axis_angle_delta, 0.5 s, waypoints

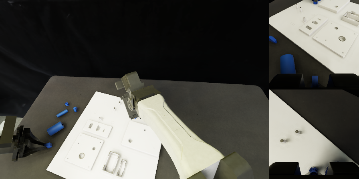R 481 17 31, 43 24 -87, 49 -87 0, 13. L 318 364 21, 36 -72 -59, -89 -45 0, 9. Camera 198 -25 569, 62 9 -78, 10 -99 -3

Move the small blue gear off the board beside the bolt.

right position: -0.3 -1.7 4.1; rotation: 0.07 0.01 -1.00 2.0; gripper: 0.0
left rotation: 0.62 -0.79 0.01 0.1; gripper: 2.6
